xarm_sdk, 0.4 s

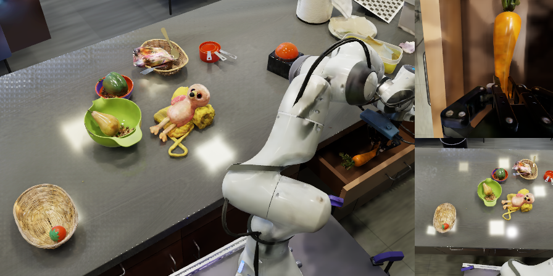R 156 -624 -93, -4 14 -99, 100 3 -4, 18. Camera -443 454 1118, 58 -35 -73, -52 -85 0
arm.set_servo_cartesian([155.9, -624.2, -93.3, -177.9, -8.3, 91.7])
arm.set_gripper_position(172)

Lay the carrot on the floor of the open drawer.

arm.set_servo_cartesian([158.7, -628.9, -97.3, -179.7, -7.1, 92.5])
arm.set_gripper_position(0)
